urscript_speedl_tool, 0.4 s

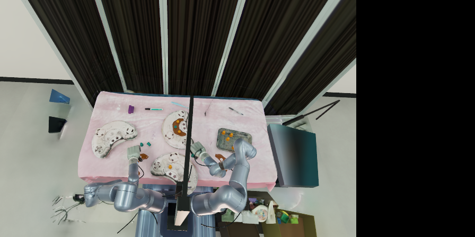R 135 1311 486, -31 93 -20, -51 1 86, 16, tips -18 97 114, -36 116 137, -40 79 98, -50 82 79, -68 78 74. L -223 1323 485, 33 94 9, -26 -1 97, 59, tips -9 82 127, 6 134 142, 15 78 86, 28 81 72, 46 79 68. Camera 1382, 2 86 51, 100 -3 0

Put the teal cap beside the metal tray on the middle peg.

speedl(in_tool([0.143, -0.008, 0.039, 0.23, 0.00, -0.57]), a=5) # right
rq_move(236) # right
set_thumb([0.000, 0.000, 0.000]) # right
set_index([0.000, 0.000, 0.000]) # right
set_middle([0.000, 0.000, 0.000]) # right
set_ring([0.000, 0.000, 0.000]) # right
set_little([0.000, 0.000, 0.000]) # right
speedl(in_tool([0.000, 0.000, 0.000, 0.00, 0.00, 0.00]), a=5) # left
rq_move(111) # left
set_thumb([0.000, 0.000, 0.000]) # left
set_index([0.000, 0.000, 0.000]) # left
set_middle([0.000, 0.000, 0.000]) # left
set_ring([0.000, 0.000, 0.000]) # left
set_little([0.000, 0.000, 0.000]) # left
